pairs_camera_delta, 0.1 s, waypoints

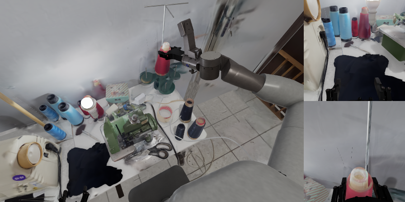R 64 -237 706, -55 -44 71, 82 -45 36, 53. L -310 368 604, -19 -67 72, 98 -17 10, 70. Camera 815, 0 -53 -85

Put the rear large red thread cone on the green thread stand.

R: position x=+92 y=-16 z=+5 rotation rx=+1.5 ry=+8.2 rz=+6.9 grip=-17
